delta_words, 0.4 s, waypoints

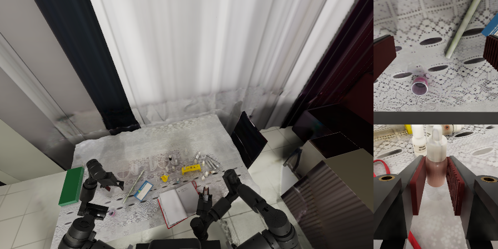R 111 1181 447, 15 50 85, 98 1 -18, 21. L -526 1123 432, 2 100 0, 100 -2 5, 86. Camera 1244, -2 73 68, 100 3 0

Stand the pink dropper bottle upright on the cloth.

R right 2 down 23 near 16 tipaway 0 close 10 L right 0 tipaway 0
